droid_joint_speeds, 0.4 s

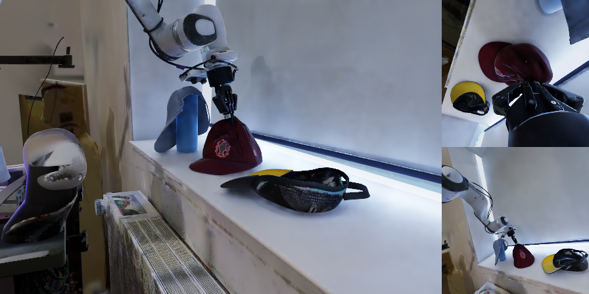R joints 8 27 0 -110 -20 143 71, 660 67 118, 17 -19 -97, 74 67 0, 8. Camera 207 -916 250, 39 90 -19, 92 -39 1

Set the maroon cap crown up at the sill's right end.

[-0.02, -0.10, 0.01, 0.00, 0.03, -0.09, -0.05, 1.00]
